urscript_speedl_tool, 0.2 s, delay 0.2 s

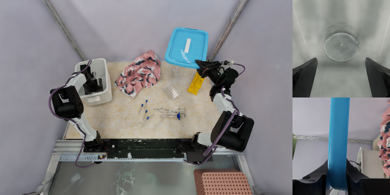R 276 529 517, -41 -8 91, -2 100 8, 17. L -405 795 486, -7 96 27, 97 1 22, 80. Camera 859, -3 87 48, 100 3 0

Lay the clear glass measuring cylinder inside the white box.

speedl(in_tool([0.000, 0.000, 0.000, 0.00, 0.00, 0.00]), a=5) # right
rq_move(255) # right
speedl(in_tool([0.049, 0.085, -0.258, -0.15, 0.16, 0.41]), a=5) # left
rq_move(24) # left
